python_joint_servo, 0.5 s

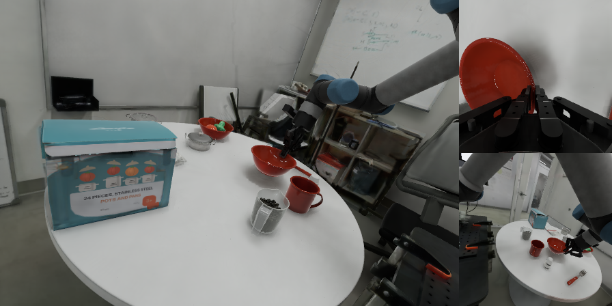R joints -221 -46 84 -113 -73 -43, 617 -268 89, 0 38 -92, 0 -92 -38, 5. Camera 270 497 402, 56 -72 -42, -69 -68 25
arm.servo_j([-3.862, -0.795, 1.464, -1.976, -1.280, -0.757])
arm.gripper.move(0.005)

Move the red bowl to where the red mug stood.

arm.servo_j([-3.939, -0.663, 1.270, -1.894, -1.302, -0.835])
arm.gripper.move(0.000)
